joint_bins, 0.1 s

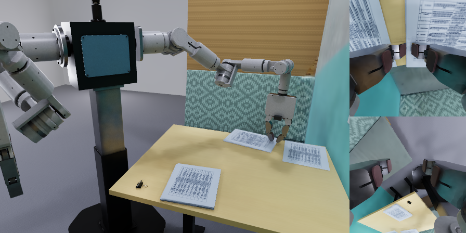R joints 152 -107 -63 -100 123 -142 -140, 355 -436 200, 0 2 -100, -100 3 0, 101. L joints -110 -37 94 -68 -51 93 82, 411 868 20, 0 0 -100, -93 -36 0, 22. Torso joints 325. Base. Head 16 52. Camera 1200 -400 672, -78 53 -34, 56 83 0

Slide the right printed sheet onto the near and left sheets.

128 128 128 128 128 128 128 255 128 128 128 127 128 129 128 81 128 128 128 128 128 128
